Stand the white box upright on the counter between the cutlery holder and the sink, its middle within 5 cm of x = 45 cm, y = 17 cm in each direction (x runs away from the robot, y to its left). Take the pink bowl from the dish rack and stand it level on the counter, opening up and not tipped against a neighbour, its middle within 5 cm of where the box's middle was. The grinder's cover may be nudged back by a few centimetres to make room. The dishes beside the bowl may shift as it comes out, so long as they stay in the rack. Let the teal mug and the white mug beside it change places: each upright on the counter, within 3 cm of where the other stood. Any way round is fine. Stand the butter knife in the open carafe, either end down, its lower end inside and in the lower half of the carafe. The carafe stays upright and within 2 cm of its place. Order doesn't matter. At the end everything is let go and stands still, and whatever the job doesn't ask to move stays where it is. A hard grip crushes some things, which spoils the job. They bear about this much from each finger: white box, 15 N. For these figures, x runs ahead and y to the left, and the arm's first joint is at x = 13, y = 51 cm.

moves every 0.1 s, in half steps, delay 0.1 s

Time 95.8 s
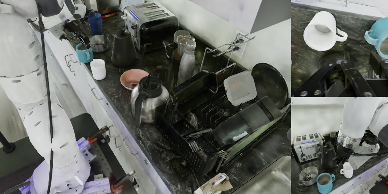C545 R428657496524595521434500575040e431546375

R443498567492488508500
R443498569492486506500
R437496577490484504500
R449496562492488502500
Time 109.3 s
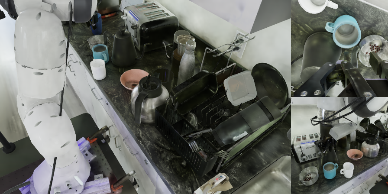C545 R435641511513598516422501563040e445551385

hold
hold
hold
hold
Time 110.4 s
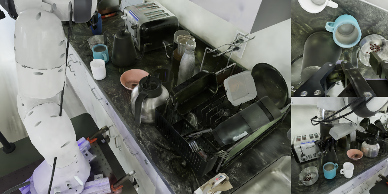C545 R435641511513598516422500563040e445551385

done
